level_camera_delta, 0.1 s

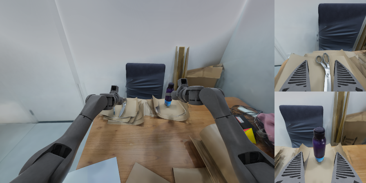R 274 470 693, 2 56 83, 100 0 -2, 105. L -140 545 730, 6 57 82, 100 0 -7, 86. Base. Camera 657, 0 54 84, 100 0 0

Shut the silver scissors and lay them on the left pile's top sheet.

R498497471504500500501 L493494463500500500502 B500500500
